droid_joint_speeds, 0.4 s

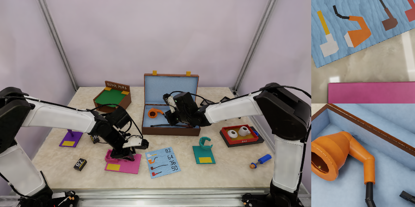R joints 45 113 66 8 12 3, 388 -48 87, 69 41 -60, 55 -83 7, 30. L joints -45 95 48 -24 23 47, 184 119 37, -7 -49 -87, -99 12 1, 26. Camera -172 28 638, 76 -1 -65, -1 -100 1

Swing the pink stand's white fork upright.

[0.00, 0.00, 0.00, 0.00, 0.00, 0.00, 0.66, 0.20, -0.08, -0.26, 0.32, 0.32, 0.05, 0.76]
